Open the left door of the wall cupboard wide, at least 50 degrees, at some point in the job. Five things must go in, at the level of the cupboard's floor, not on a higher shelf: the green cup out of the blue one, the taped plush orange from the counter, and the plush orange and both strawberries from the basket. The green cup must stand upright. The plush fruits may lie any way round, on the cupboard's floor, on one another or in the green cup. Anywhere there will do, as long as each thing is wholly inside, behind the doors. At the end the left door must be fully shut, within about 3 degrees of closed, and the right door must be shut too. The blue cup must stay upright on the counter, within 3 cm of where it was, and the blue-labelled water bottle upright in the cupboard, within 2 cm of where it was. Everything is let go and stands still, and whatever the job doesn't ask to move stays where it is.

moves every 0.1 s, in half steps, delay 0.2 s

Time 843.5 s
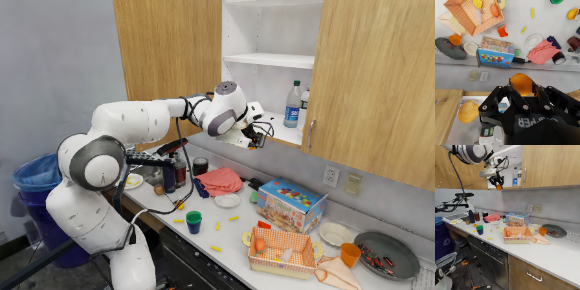C525 R537609493535577553418498557049e426569381

R533422593516504488490
R553440593513502493490
R566452596511502495490
R577466598510502498490
R581474599510500500490
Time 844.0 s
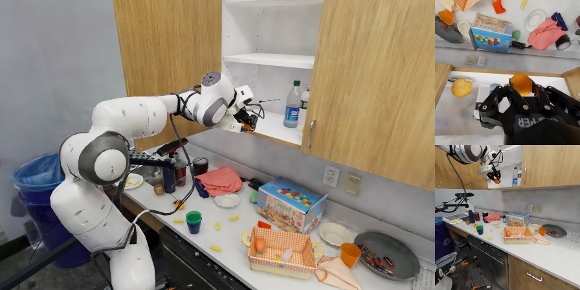C525 R537595508545567559419502559049e429569385

R585482598509500502490
R587484596507500503490
R588486593507500503490
R588488593507500505490
R588490591507498505490
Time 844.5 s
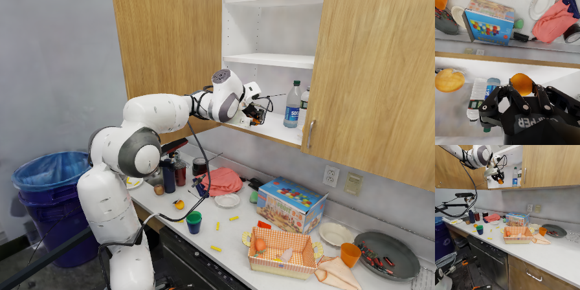C525 R548594523547566559420504560049e444570394

R583494586508498507490
R564494568506498507490
R553504562506500507490
R543510554503500505490
R537512549503500505490
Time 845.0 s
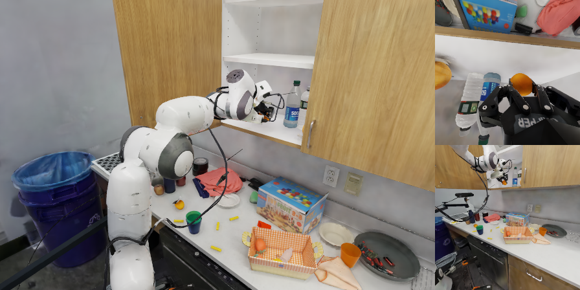C525 R560595535547564560420503559049e462574402

R532512542
R530512534
R526514527
R524514523
R523514521
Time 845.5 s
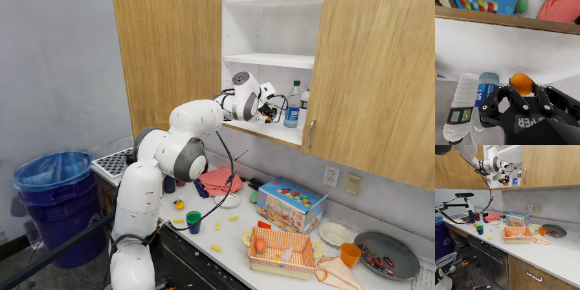C525 R564598541546564561419502559049e469578406

R521514520
R523514520
R523514520
R521508520
R518502518
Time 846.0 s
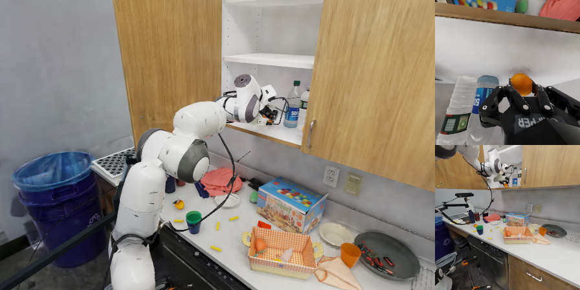C525 R565601543545565561419502559049e471579407

R518498516
R518496515
R518498515
R518498515
R515500513
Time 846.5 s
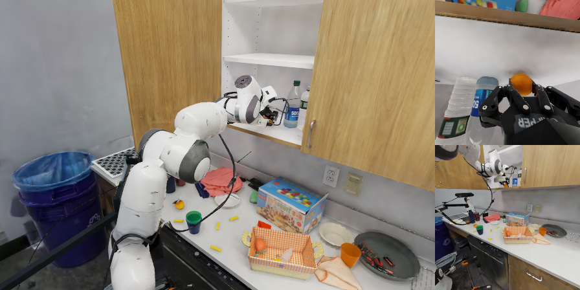C525 R566602543545565561419501559048e472580408

R511500512
R506500507
hold
hold
R497498495
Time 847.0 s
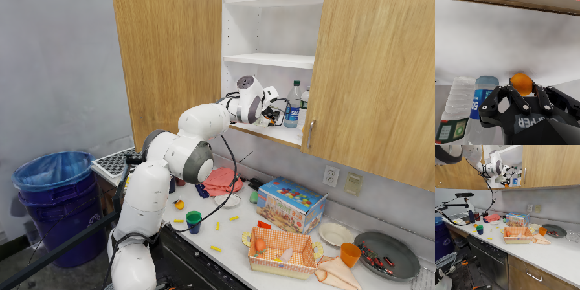C525 R568602545545564562419500559048e473581410

R497500495
R497500495
R497500495
R497500495
R497500495
R497500495
R497500495
R497500495
R497502495
R497502495
R497504497
R497504497
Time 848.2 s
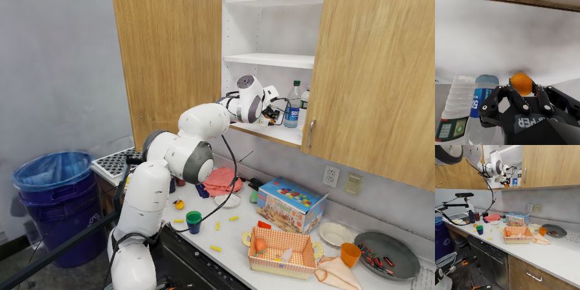C525 R568601546545564562419500559048e473582410

R499504496
R499504496
hold
hold
hold
hold
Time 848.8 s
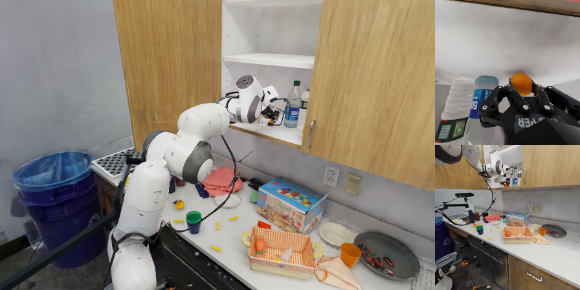C525 R568602545545565561419500559048e473581410

hold
hold
hold
hold
R500498502500500500520
R500498502500500500520
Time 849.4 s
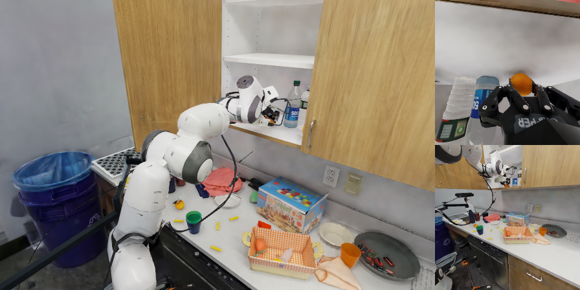C525 R568602545546565561420500560048e473581409

R487480487500500500520
R473464471500500500513
R457452452
R441450439
R430462432
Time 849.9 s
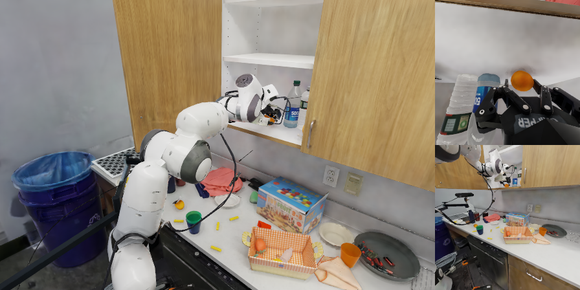C525 R567599543547564561420501560068e471580408

R426474426
R425490422
R427498422
R429502421
R429500421
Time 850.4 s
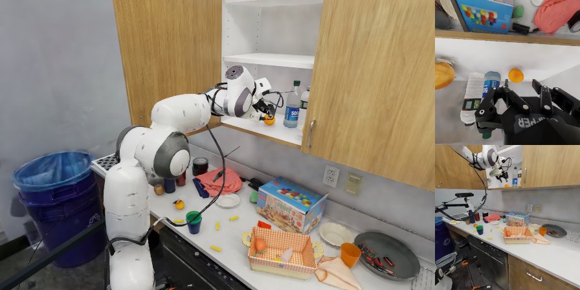C525 R556591531546565561421499561068e457572399

R433502421
R437502420
R443510418500498500500
R447516419500496502500
R452530423497496507500
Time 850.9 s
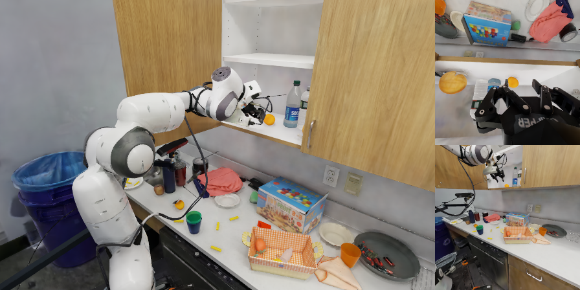C525 R544592517545566560421499561068e438569391

R455542428496494509500
R465552436495494513500
R473560444495492515500
R482566455494492518500
R489568461494492518500
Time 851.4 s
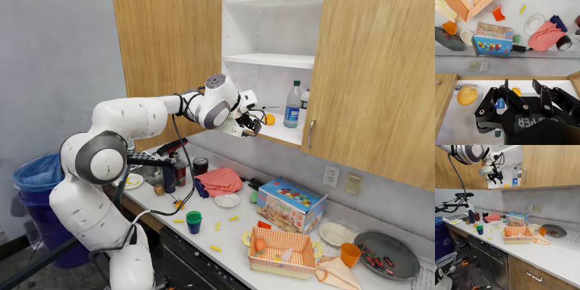C525 R538601502542572556422497563068e426569385

R495570470494490520500
R499570478496490519500
R504570483496490519500
R508570488497490521500
R513572493497490521500
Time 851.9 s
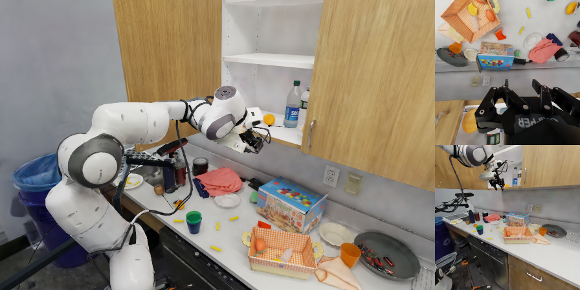C525 R538617491533580550424492564068e425569383

R517574494497490521500
R520574496497490521500
R521576495495490522500
R523574495497490523500
R525574492497490521500
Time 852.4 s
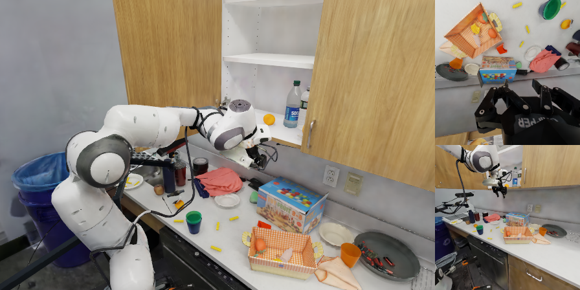C525 R540633483521587544426486565068e430569384

R527574492497490521500
R525574492497492521500
R525574494497492521500
R527574494497492521500
R529574494495490522500
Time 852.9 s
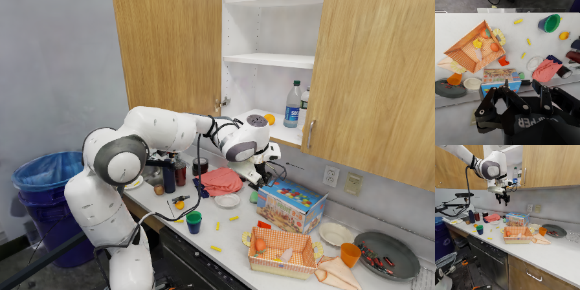C525 R542650476508592537428479567068e439568387

R533574493495490522500
R538572494495490522500
R541574493495490522500
R541576493494490520500
R542580495494490520500
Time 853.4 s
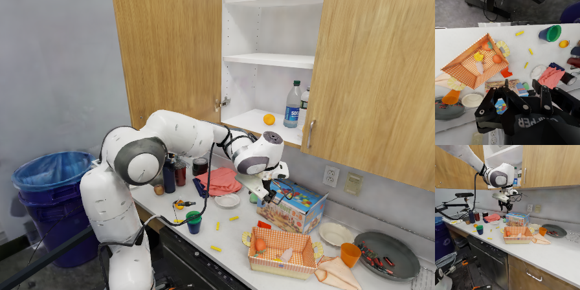C525 R544666470494595532433473569068e450569390

R538582498494490518500
R539584502496490517500
R536586506496490517500
R537586510498490517500
R532560515498490511500
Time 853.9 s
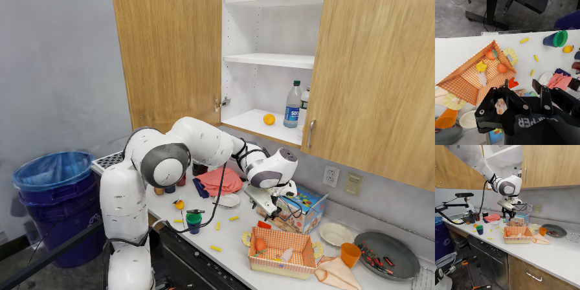C525 R547682464482595526437469571068e463573393

R531554520500490508500
R528548523501490506500
R525546521501492506500
R525538521501492504500
R525536521501492504500
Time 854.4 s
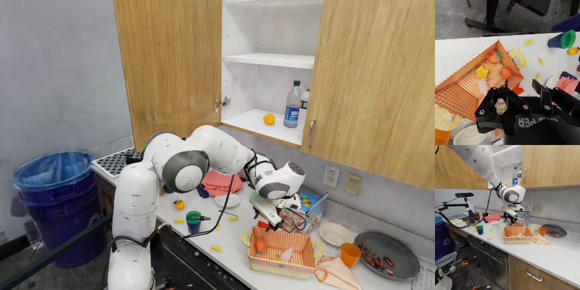C525 R549695463475594523439466572068e473577396

R526530523502492502500
R526528523502494502500
R526526523502494502500
R526524523502494500500
R526524523502494500500
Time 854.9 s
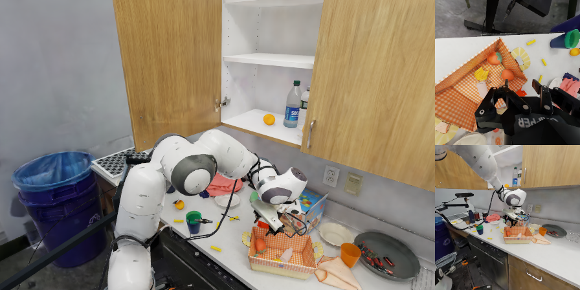C525 R550701464471593522440465572068e478580397

R524526523502494500500
R524522523502494500500
R524516523503494497500
R524512523503494497500
R523508521503494497500
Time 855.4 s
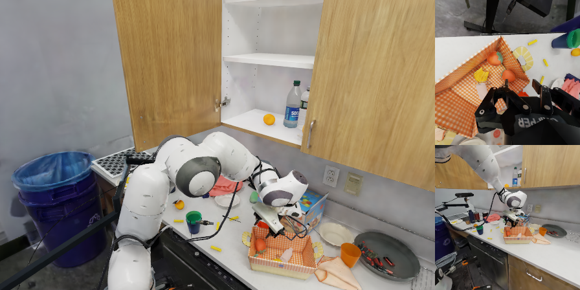C525 R550704464470593521440464572068e480581398

R523508521503494497500
R521508522503494497500
R519508520503494497500
R512508518502494498500
R505506513
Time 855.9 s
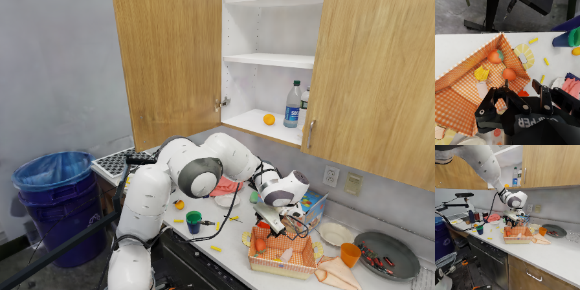C525 R552704465470593522440464571068e482582398

R499502506
hold
R497496497
R499494494
R499494494
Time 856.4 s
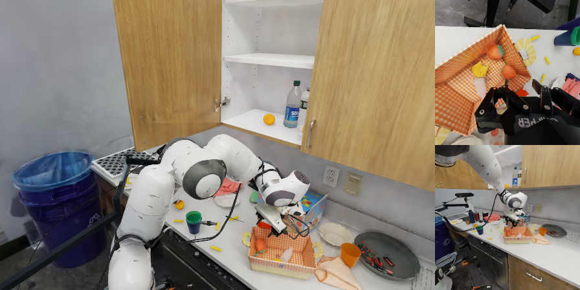C525 R553706467470593522438464569068e484584399

R499494494
R497496495
R497496495
R497496495
R497496495
R497498495
R495500495
R495500495
R495502497
R495500497
